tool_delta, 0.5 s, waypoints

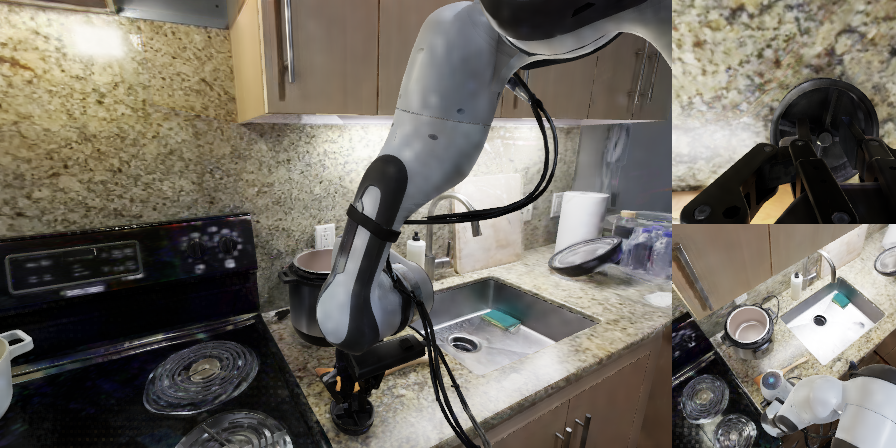R 27 489 518, 0 100 0, -89 0 -46, 28. Camera 675, 0 24 97, 100 2 0

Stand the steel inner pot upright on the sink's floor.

R492485402500498499499
